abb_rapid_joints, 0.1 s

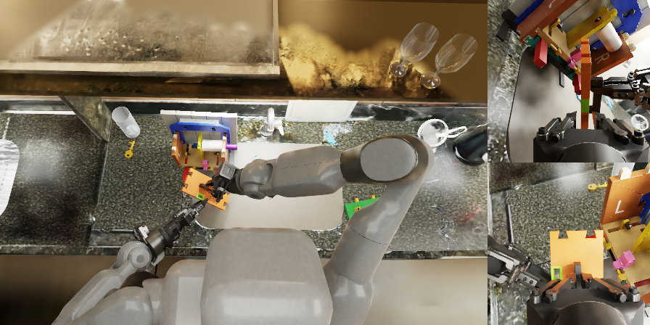R joints 66 72 -107 123 119 -12 5, 342 112 136, 13 55 -83, 96 -28 -3, 10. L joints -61 35 143 -135 -89 6 4, 300 117 110, 71 -63 -32, -13 -56 82, 26. Camera 50 -5 1217, 33 -1 -94, 1 -100 1
T_ROB_R: MoveAbsJ [65.8,71.9,-107.1,122.6,119.0,-11.5,5.4], vmax, fine, tool0;
T_ROB_R: g_MoveTo 10.0;
T_ROB_L: MoveAbsJ [-61.5,34.8,142.9,-134.7,-89.0,5.8,4.1], vmax, fine, tool0;
T_ROB_L: g_MoveTo 26.0;

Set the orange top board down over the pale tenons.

T_ROB_R: g_MoveTo 0.0;
T_ROB_L: MoveAbsJ [-64.5,34.7,145.5,-134.2,-88.9,5.9,2.9], vmax, fine, tool0;
T_ROB_L: g_MoveTo 25.1;
